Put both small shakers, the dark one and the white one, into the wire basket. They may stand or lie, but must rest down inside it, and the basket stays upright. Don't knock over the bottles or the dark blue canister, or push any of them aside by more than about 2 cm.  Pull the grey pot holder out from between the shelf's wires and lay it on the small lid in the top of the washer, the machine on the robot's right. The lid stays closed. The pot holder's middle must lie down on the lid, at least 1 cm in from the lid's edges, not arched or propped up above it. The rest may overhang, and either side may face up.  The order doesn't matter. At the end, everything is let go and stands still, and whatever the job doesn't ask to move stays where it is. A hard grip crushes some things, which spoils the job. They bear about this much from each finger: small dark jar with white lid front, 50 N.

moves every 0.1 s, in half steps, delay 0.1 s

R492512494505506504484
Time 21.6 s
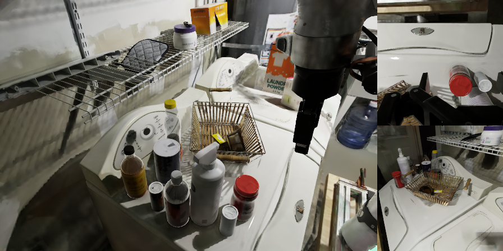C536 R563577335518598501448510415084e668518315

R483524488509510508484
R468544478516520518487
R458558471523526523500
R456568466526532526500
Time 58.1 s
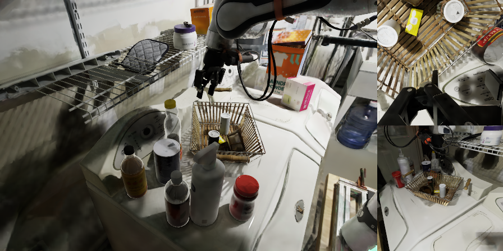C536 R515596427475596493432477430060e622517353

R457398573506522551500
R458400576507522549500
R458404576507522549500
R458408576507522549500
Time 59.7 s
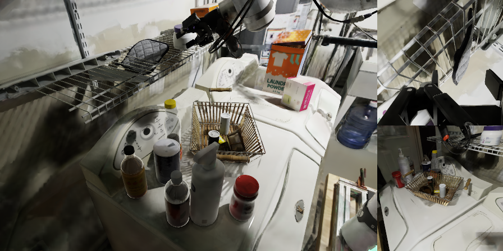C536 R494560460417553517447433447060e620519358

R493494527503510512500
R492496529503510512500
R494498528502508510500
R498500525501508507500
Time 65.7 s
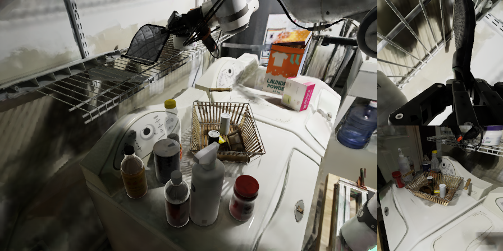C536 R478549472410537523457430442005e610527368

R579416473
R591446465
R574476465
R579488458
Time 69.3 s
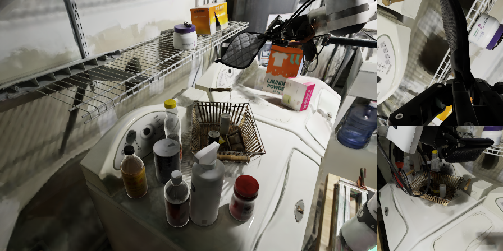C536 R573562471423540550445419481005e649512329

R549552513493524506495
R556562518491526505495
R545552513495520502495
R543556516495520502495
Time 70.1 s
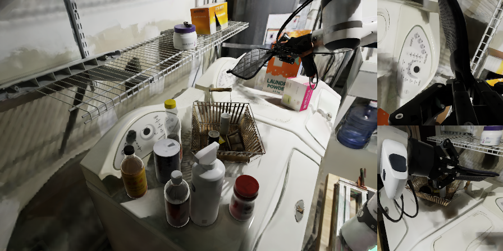C536 R586578477434543562447415501005e647512333

R542564518495518502495
R548572521495520502495
R539558517496516500495
R537564516498514499495
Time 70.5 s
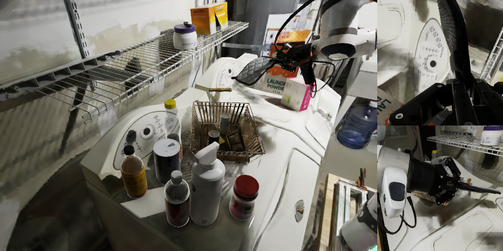C536 R593589481440545566449415511005e645512338

R535568515498512499495
R539576517498512499495
R533562514500508500495
R528566512
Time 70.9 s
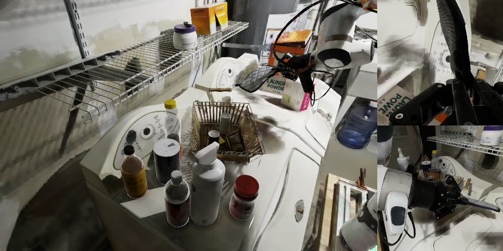C536 R599600483444547568450415517005e643512343

R521570511
R521578511
R516562509
R512566507
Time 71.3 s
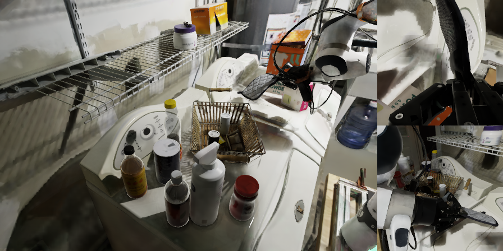C536 R602611485445547568450415518005e641514350

R508570506
R507574505
R507580505
R506576502
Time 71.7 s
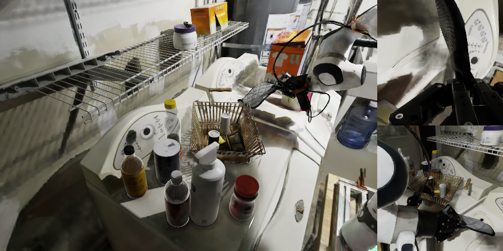C536 R603622485444547568450415518005e638515357

R502568501
R496558500
R496540500
R497530503
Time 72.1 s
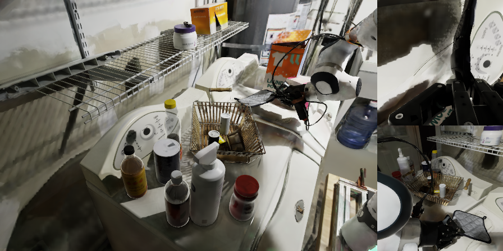C536 R604632485444548568450415518005e636518363

R498520504
R498516506506502501495
R498514506
R498516506
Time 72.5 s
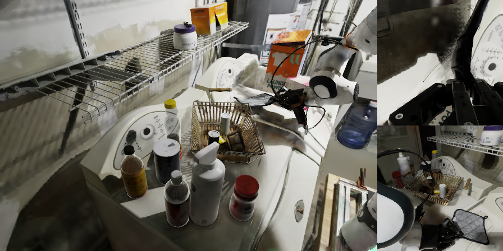C536 R604636485444547568450415518005e635519366

R498516506
R498516506
R498512506
R498508506
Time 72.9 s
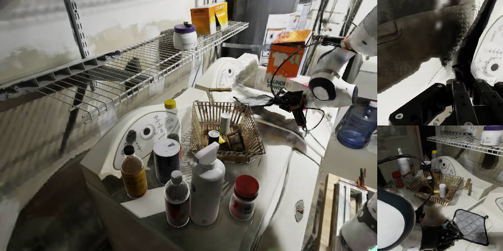C536 R604638485444547568450415518005e634520367

R498504506
R498502506
R498502506
R498500504
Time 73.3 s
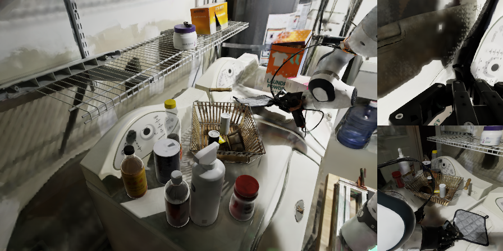C536 R604639485444546569450415517005e634520368

hold
hold
hold
hold
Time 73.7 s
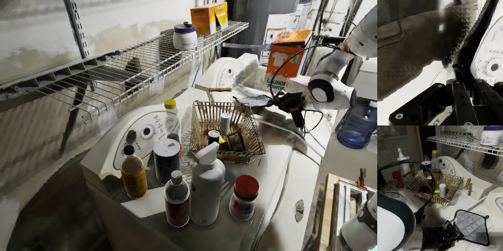C536 R604639486445546569450415516005e634520369

hold
R501498498500500500520
R501498498500500500520
R501498498500500500519
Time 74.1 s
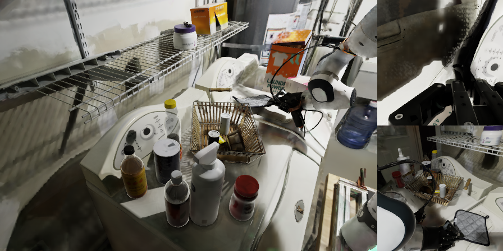C536 R604639486445546570450415516010e634520369

R501498498500500500510
hold
hold
hold
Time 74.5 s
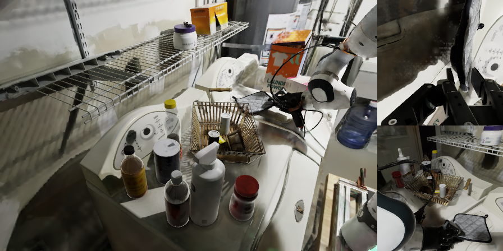C536 R604639486445546570450415516025e634520369

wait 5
R512488483
R525478467
R537458451
R546440435
R545416432
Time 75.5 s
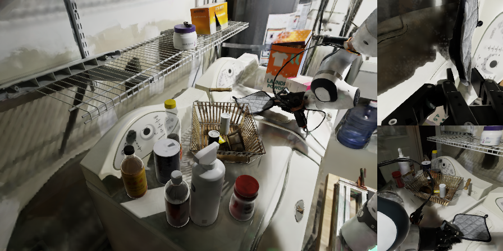C536 R608636483445545570450415516025e637518364

R538398433
R527400442
R518412449
R509446458
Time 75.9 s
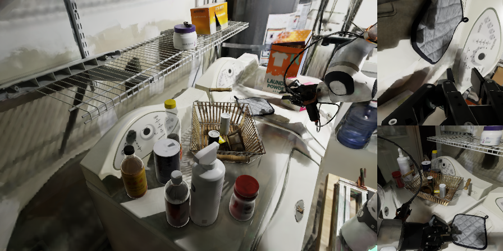C536 R613621477445545571449415515025e642514351

R505476469495498502500
R501498477493498501500
R501510483493498501500
R501512487491500500500
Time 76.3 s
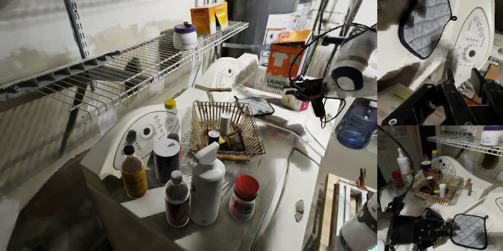C536 R613617475445544571450414514025e645513345

R502510490493500501500
R501508492
R500504496
hold
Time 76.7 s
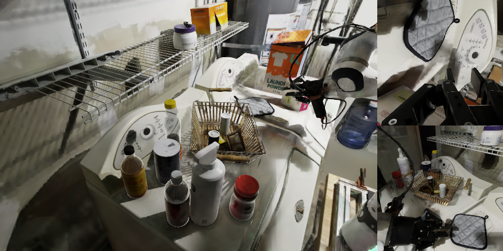C536 R614619474445545570450415516025e645513345

hold
hold
hold
hold
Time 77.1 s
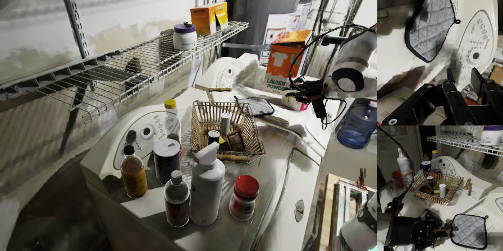C536 R613619473445546570451415517025e645513345

hold
hold
hold
hold
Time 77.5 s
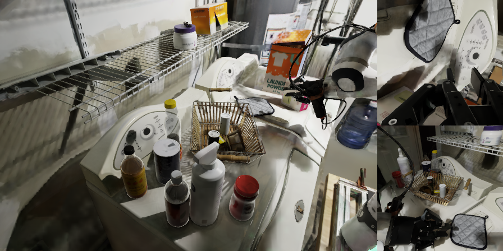C536 R613619473445545570451415516025e645513345

hold
hold
hold
hold
